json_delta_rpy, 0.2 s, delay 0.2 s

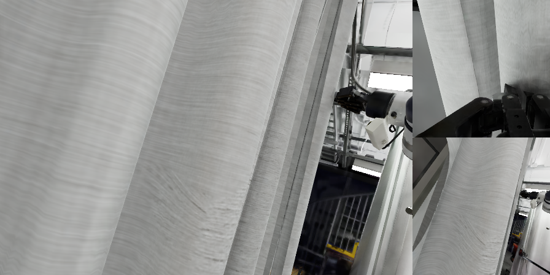R 499 -283 903, 99 -3 13, 4 100 -5, 8. Camera 231 461 470, 65 -73 20, -74 -54 41

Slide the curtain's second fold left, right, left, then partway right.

{"arm": {"position": {"x": 0.2, "y": -10.2, "z": 1.0}, "rotation": {"roll": 0.6, "pitch": -0.4, "yaw": -0.2}, "grip": 0.00}}
